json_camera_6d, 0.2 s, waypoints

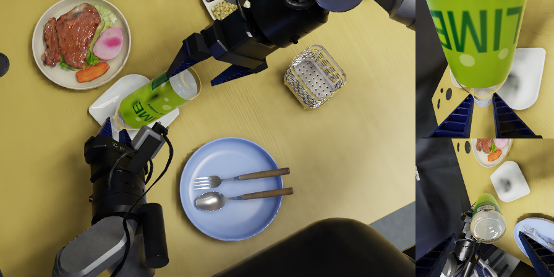R -22 -100 786, -71 34 61, 66 3 75, 103. L -173 -26 917, -13 -72 68, 70 42 58, 29. Camera 1008, 0 -18 -98
{"right": {"position": [-0.022, -0.100, 0.786], "rotation": [-0.232, -0.942, 0.244, 0.660, 0.032, 0.751], "gripper": 0.103}, "left": {"position": [-0.173, -0.026, 0.917], "rotation": [0.704, -0.547, -0.453, 0.699, 0.418, 0.580], "gripper": 0.029}}

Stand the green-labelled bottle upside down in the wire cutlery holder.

{"right": {"position": [-0.033, -0.094, 0.796], "rotation": [-0.125, -0.923, 0.363, 0.688, 0.182, 0.702], "gripper": 0.103}, "left": {"position": [-0.174, -0.026, 0.917], "rotation": [0.703, -0.548, -0.453, 0.700, 0.418, 0.580], "gripper": 0.000}}
